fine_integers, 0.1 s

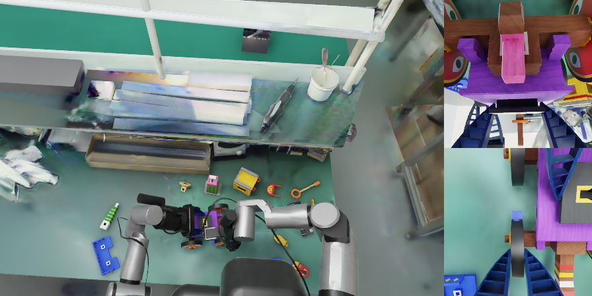R 289 26 93, -5 21 -98, 98 18 -1, 16. L 344 116 113, 11 -70 -70, 99 16 0, 56. Camera 57 56 1356, 45 1 -89, 6 -100 2
28875,2592,9264,-18951,-22764,-2025,1576,34390,11640,11288,15924,18705,-6648,5610

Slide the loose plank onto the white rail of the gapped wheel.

28695,3555,8902,-18968,-22760,-2043,8,34412,11633,11285,15928,18703,-6657,4771
